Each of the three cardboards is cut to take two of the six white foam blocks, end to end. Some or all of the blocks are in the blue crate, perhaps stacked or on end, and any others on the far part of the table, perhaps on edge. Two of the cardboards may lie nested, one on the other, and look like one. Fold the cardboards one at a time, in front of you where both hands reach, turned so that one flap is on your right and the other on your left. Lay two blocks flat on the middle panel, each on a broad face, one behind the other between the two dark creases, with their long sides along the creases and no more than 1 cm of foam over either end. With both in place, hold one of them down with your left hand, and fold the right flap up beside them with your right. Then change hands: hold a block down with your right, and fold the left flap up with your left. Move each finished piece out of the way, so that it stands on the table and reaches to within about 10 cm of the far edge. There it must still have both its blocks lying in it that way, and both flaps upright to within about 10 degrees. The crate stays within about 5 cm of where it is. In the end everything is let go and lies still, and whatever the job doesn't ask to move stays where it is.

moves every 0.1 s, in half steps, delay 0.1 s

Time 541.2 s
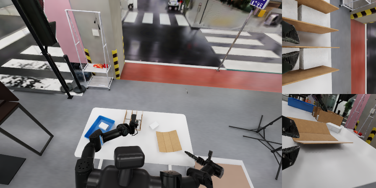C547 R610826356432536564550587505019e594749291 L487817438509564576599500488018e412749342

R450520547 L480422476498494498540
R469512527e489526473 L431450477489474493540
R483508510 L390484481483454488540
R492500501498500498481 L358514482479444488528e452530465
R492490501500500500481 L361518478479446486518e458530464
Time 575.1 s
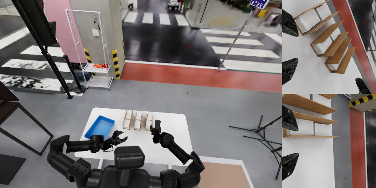C547 R540798410508564576599502488050e592747299 L465804388553556563572510431050e361724319

hold
hold
hold
hold
hold
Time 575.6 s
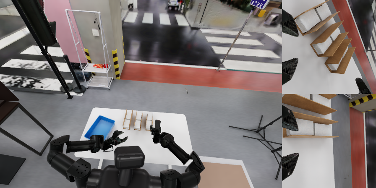C547 R540798410508564576599502488050e592747299 L465804388553556563572510431050e361724319

hold
hold
hold
hold
hold
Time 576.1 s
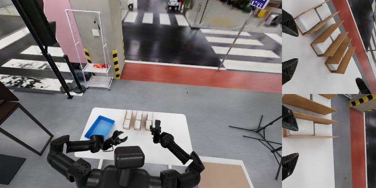C547 R540798410508564576599502488050e592747299 L465804388553556563572510431050e361724319

done
